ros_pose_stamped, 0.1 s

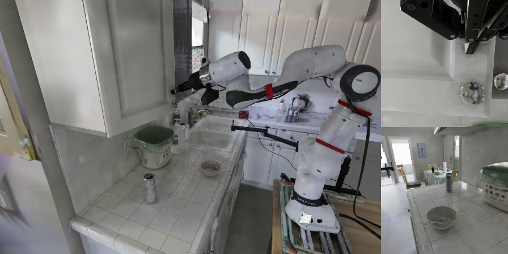R 632 76 781, 89 -15 -42, -15 -99 2, 0. Camera 258 868 956, 32 -87 -37, -94 -35 0
pose: {position: {x: 0.6319, y: 0.0762, z: 0.7806}, orientation: {x: 0.842, y: -0.059, z: 0.534, w: 0.049}}
gripper: {position: 0.0000}

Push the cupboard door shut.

pose: {position: {x: 0.6669, y: 0.0739, z: 0.7845}, orientation: {x: 0.841, y: -0.044, z: 0.538, w: 0.032}}
